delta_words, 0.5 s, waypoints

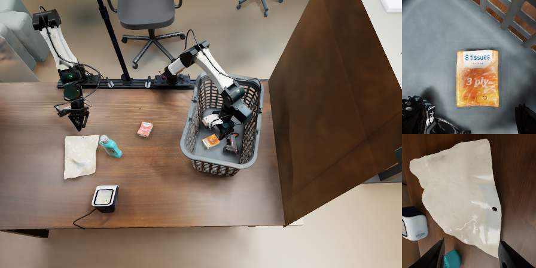R -574 1120 607, 3 66 -75, -4 75 66, 44. L 89 1073 556, -32 90 -29, -49 11 87, 75. Camera 1192, 1 89 45, 100 -1 0

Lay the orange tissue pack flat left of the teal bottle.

R left 1 down 3 away 2 cw 2 open 1 L right 0 open 1
